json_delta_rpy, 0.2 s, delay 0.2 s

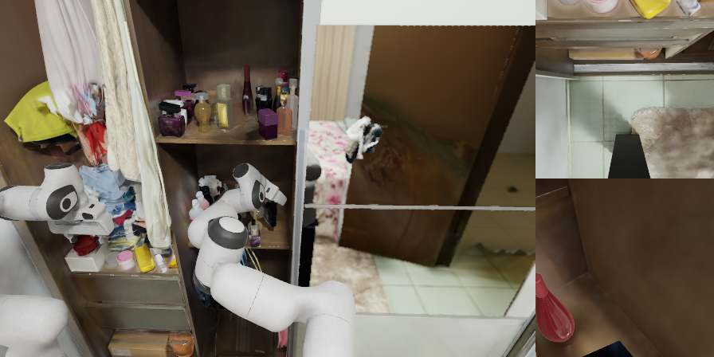R 709 -229 231, 50 -41 -76, -63 -77 0, 30. L 325 391 301, -2 0 -100, -1 -100 0, 78. Camera -440 -254 1005, 86 3 -51, 4 -100 0

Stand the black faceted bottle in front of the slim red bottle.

{"right": {"position": {"x": 31.1, "y": -9.3, "z": -26.9}, "rotation": {"roll": -0.1, "pitch": 0.3, "yaw": -3.4}, "grip": 0.00}}
